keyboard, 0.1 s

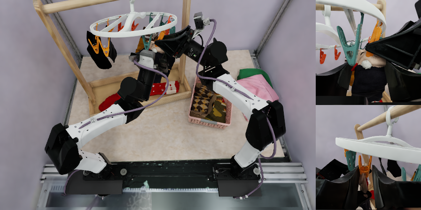R -12 488 534, -83 -43 35, 23 30 92, 28. L -28 523 521, 27 -40 87, 96 2 -29, 70. Camera 955, -4 88 48, 100 4 0

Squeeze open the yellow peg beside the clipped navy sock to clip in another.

R> s1 z12 L> x10
